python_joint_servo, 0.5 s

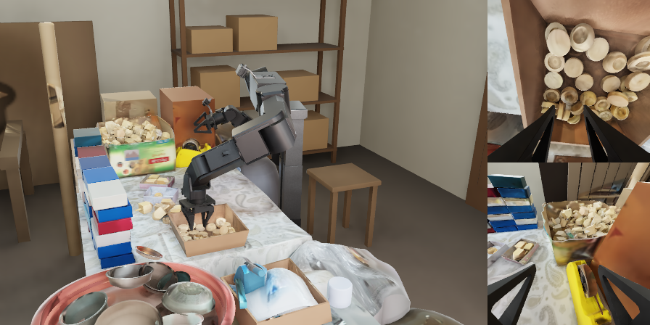R joints 18 5 -2 -149 -3 -2 63, 400 -215 196, 93 0 -37, 1 -100 3, 99. L joints 82 -84 -108 87 51 -52 -43, 403 510 67, 1 0 -100, -91 -42 -1, 43. Torso joints 100. Base. Camera 389 1968 816, -9 -94 -34, -100 9 0
right.servo_j([0.309, 0.087, -0.031, -2.593, -0.056, -0.034, 1.092])
right.gripper.move(0.099)
left.servo_j([1.430, -1.466, -1.880, 1.525, 0.883, -0.909, -0.758])
left.gripper.move(0.043)
torso.move(0.100)
base.move(0.000, 0.000, 0.000)

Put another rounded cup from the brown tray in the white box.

left.servo_j([1.426, -1.462, -1.887, 1.522, 0.881, -0.905, -0.753])
left.gripper.move(0.044)
